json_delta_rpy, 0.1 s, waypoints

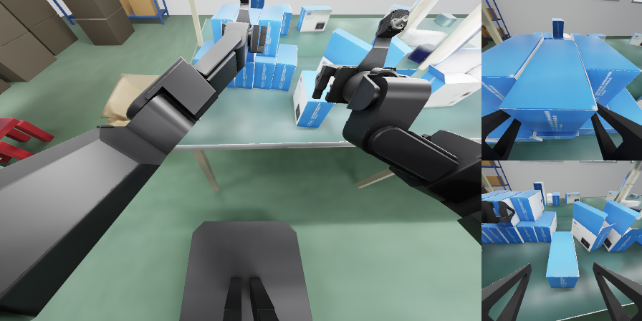R 566 -225 187, 93 -10 -34, -10 -99 0, 99. L 854 3 170, 93 -16 -34, -17 -98 0, 99. Base. Camera 217 27 382, 50 -1 -87, 0 -100 0

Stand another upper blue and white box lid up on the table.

{"right": {"position": {"x": 0.3, "y": -0.6, "z": 1.0}, "rotation": {"roll": 0.1, "pitch": 0.3, "yaw": 0.1}, "grip": 1.00}, "left": {"position": {"x": 4.5, "y": 4.3, "z": -1.0}, "rotation": {"roll": 0.0, "pitch": 0.2, "yaw": 0.8}, "grip": 0.65}, "base": {"forward": -0.4, "left": -0.2, "turn_left": 0.0}}
